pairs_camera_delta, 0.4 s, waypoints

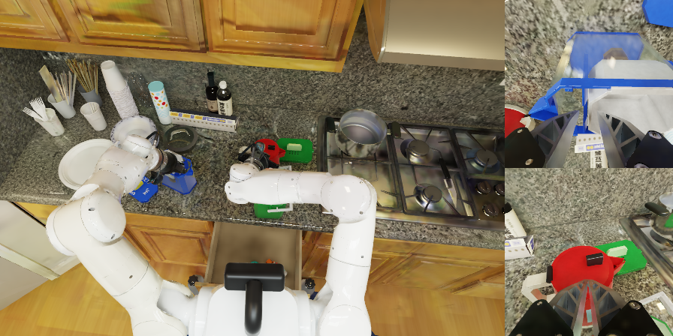R 45 -53 1153, 27 -34 90, 94 29 -17, 0. L -279 -7 1165, 21 11 97, -89 -39 24, 20. Camera 1113, 1 -55 -83

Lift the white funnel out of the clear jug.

R: position x=+0 y=+0 z=+0 rotation rx=+0.1 ry=+0.0 rz=-0.1 | L: position x=+3 y=+2 z=+16 grip=+1
